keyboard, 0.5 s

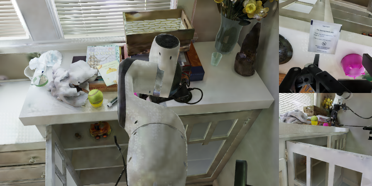R 56 693 595, -6 97 22, -94 1 -33, 76. Camera 757, 0 74 67, 100 0 0

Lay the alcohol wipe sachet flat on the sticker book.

> d20 f7 e5 x1
